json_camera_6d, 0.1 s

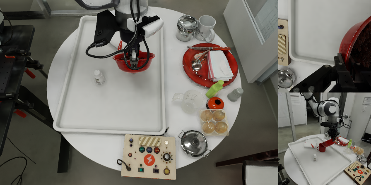R -17 -100 646, 1 59 81, -6 -80 59, 7. Camera 741, -1 -45 -89
{"arm": {"position": [-0.017, -0.100, 0.646], "rotation": [-0.998, 0.057, -0.026, -0.061, -0.805, 0.590], "gripper": 0.007}}

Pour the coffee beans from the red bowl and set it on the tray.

{"arm": {"position": [-0.020, -0.104, 0.644], "rotation": [-0.998, 0.064, -0.027, -0.068, -0.806, 0.588], "gripper": 0.000}}
